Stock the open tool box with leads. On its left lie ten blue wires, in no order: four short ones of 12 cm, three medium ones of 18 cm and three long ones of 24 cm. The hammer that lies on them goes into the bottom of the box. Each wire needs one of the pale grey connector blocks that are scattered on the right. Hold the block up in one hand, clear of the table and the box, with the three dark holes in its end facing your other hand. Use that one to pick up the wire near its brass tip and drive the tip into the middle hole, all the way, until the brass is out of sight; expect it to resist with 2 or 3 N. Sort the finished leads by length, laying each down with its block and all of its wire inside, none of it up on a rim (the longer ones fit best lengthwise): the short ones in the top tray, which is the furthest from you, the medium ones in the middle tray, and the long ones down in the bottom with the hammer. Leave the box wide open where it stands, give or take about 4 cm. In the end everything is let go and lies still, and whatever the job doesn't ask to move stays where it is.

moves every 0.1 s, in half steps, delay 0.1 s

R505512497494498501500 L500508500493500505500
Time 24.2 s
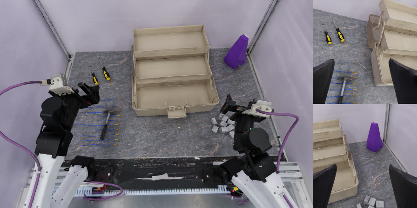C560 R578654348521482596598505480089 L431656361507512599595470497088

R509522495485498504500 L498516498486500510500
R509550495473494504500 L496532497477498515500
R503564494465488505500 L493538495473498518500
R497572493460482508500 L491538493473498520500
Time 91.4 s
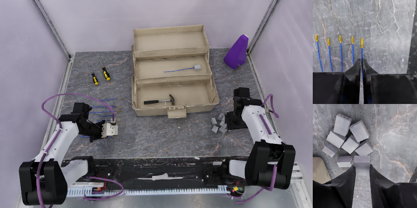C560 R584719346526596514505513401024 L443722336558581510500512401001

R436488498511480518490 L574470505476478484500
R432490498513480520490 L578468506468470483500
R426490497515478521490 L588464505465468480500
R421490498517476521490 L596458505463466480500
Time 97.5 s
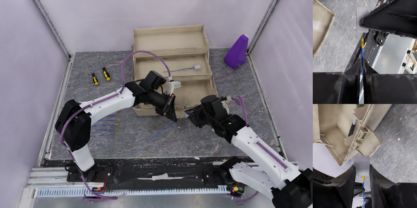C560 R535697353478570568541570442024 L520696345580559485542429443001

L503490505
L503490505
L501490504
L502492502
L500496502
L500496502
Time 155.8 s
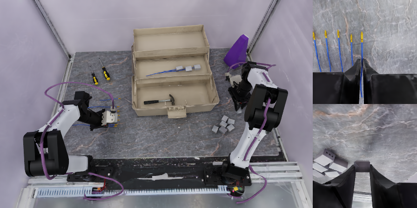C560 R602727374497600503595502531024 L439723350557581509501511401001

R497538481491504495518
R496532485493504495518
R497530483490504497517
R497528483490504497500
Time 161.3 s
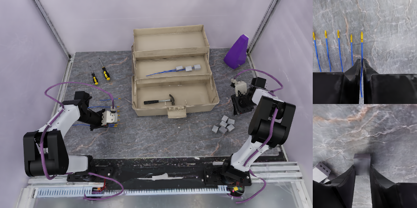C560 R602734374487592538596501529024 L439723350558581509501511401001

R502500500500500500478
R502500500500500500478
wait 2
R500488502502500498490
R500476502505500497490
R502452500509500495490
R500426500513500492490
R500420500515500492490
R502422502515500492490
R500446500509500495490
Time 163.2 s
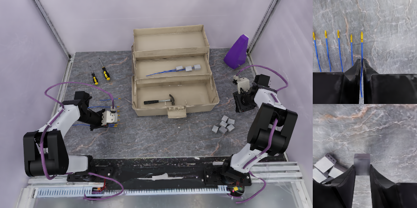C560 R602724373489589543596497529024 L439723350558581509501511401001

R502494502
hold
R499504496
R500504498
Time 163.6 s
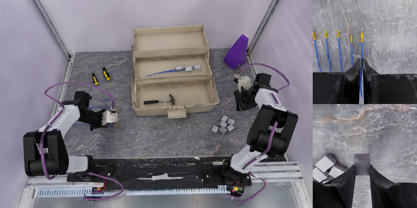C560 R602722374490589545596496529024 L439723350558581509501511401001

R500504498
R500504498
R500504498
R500504498
R500504498
hold
R481500489506508501490 L527486496493494495500
R465496478512518504490 L554474494485488490500
R456494473515522506490 L566466492482486487500
R448482470523530508490 L578456496480480485500
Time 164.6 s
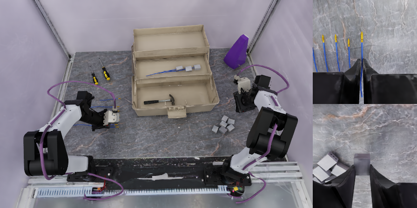C560 R600723371491588547596496526024 L443723348559581506501506400001

R447474474529538510490 L579448500478474483500
R442474469532544515490 L586446495474470482500
R440472469536546518490 L588446495470468481500
R441470473537546522490 L590448494468468483500
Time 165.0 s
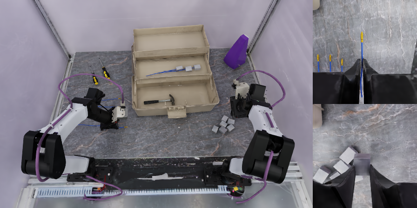C560 R591718364494581558599498513024 L454718346563577501508494401001

R439472472537546524490 L590448494466468485500
R439474472534546529490 L592450494466468485500
R439476472532546531490 L592452494464468486500
R440480471527548535490 L592454494462468486500
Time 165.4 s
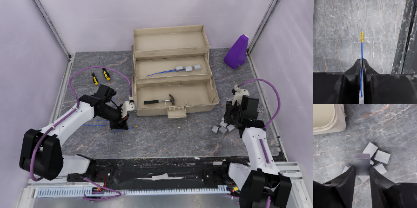C560 R581712358497568573600507497024 L467712342568574496518478404001

R440484471523548538490 L594452494464468486500
R439484474518548541490 L594450496464470486500
R443486475514548543490 L594448496466470485500
R448480484509546544490 L591448500468472485500
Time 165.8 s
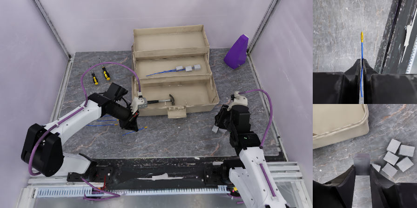C560 R569705354497554584596525487024 L479708339571570490527460413001

R453474491507546544490 L589450500470474487500
R452480497499548544490 L591448500470474487500
R445476502497548546490 L597446501468476487500
R440470509494548550490 L599446501468476485500
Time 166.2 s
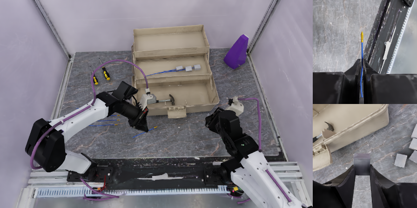C560 R557702350496552585587544478024 L491703336574566486534445424001

R439472515492550549490 L603444504470476485500
R443474517490548549490 L599450513476478486500
R447474518491546545490 L594454522481482489500
R461476518492540537490 L577462528487484490500
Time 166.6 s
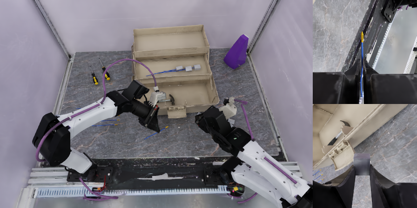C560 R546699350495557582572559463024 L503699334577561482538433437001

R469478517495534532490 L564470534495488491500
R474482514496530526490 L552476532499490492500
R476486512497526522490 L547478534503494492500
R478486513497522518490 L543482533507494493500
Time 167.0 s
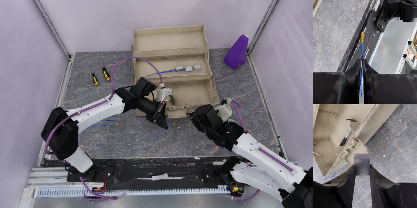C560 R539698351496562579557566451024 L511697337578559482541429443001

R484488514498520514490 L540482530507496493500
R490490511501516508490 L531482525509496493500
R489492508501514508490 L530482527509496493500
R489494508499514508490 L528484529509496495500
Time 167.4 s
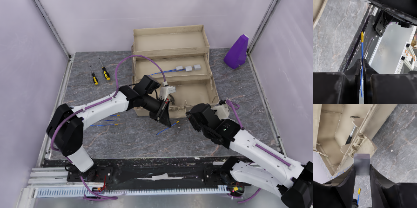C560 R536697352495564577550568447024 L514697339579559482541428444001

R490494511499514508490 L528484529509496495500
R492494511499514506490 L524486526509494495500
R493494509499512506490 L519488523509494497500
R495496507499510504490 L515486523509494497500
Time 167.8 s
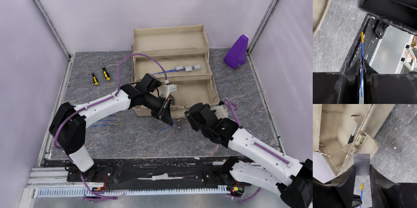C560 R535697352495565576545569444024 L516697341579559482541428444001

R497498508500510502490 L515486523510496498500
R497498506502508502490 L513488522509496497500
R497498506502506500490 L511490520509496497500
R497496506 L511492518509496497500
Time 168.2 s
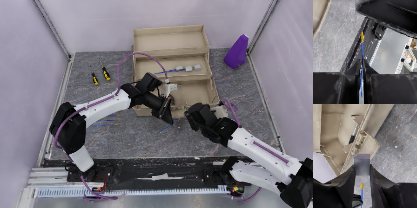C560 R534697352496565576543570442024 L516696341579558482540428444001

R499498506 L509492518509494497500
R499496506 L509492518509494497500
R501496506 L509492518509496497500
R503496507 L510492516507496497500
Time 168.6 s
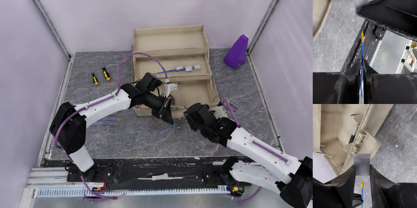C560 R534697352496565576542570442024 L516696342579558483541428443001

R503498505 L508492511505498497500
L505496507
hold
hold
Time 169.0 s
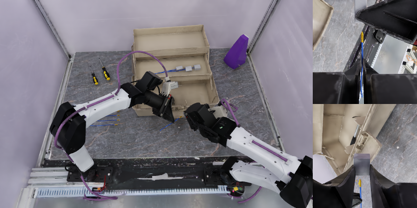C560 R534696353497565576542570442024 L517695344580558486540429442001

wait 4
L502504500
L504506501
L506506503
L508502503
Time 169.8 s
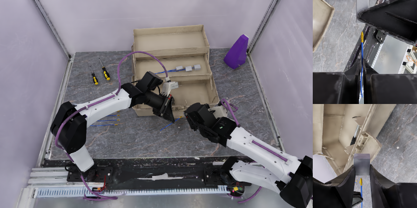C560 R534696353498565576542570442024 L518696344580558486541429442001

L508498503
L506496501
L504496501
hold
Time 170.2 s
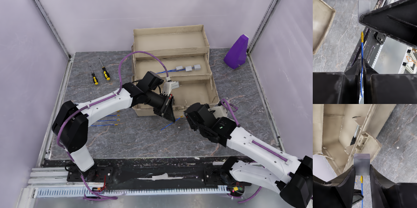C560 R534696353498565576542570442024 L518696344580558486541429442001

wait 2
L504498499
L506500499
L506500499
L504500499
hold
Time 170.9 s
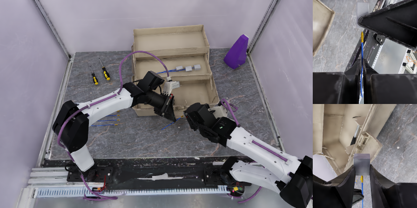C560 R534696353497564576541570442024 L519696345580558486541429442001

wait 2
R497502495
R491502493498496500490
R489500490
R486500488498492500490
R487500490500494500490 L504500503
R493498493 L507500505
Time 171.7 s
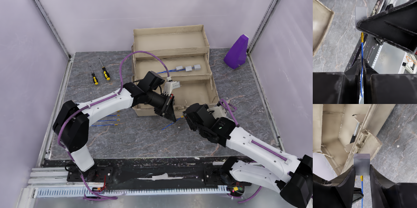C560 R533696352496565576543570443024 L519696344580558485540429442001

R495498495 L511500508
R495498495 L515500508
R497498495 L513498508
R495498495 L513498510
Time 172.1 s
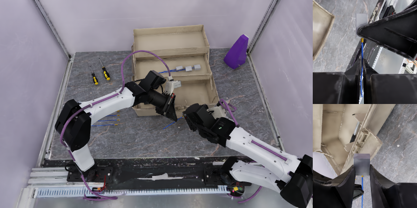C560 R533696352497564577543570443024 L521696346580558486541429442001

R493500493 L515498510
R491500493497496504490 L515500510
R489500492497494504490 L511500508
R487500492497494504490 L509498507
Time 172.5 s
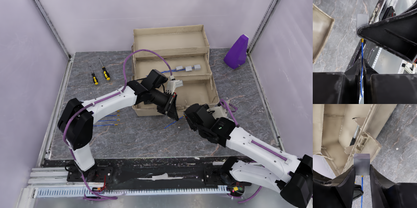C560 R534696352499564577543570443024 L522696346580558485541429443001

R487498494497494506490 L507498509
R487498494497494506490 L507498509
R488496496499496506490 L508496511507498497500
R488496496499496506490 L508496511507498497500
